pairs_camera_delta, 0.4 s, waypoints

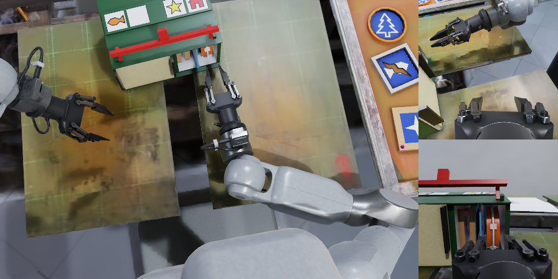R 12 -181 1132, -25 -88 39, 97 -25 6, 33. L -239 -30 1030, 64 26 72, -14 96 -23, 60. Camera 1153, 0 -24 -97

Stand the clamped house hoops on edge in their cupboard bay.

R: position x=-1 y=+3 z=-1 rotation rx=-0.1 ry=-0.1 rz=-0.2 grip=-1 | L: rotation rx=+0.1 ry=-0.1 rz=+0.0 grip=+1
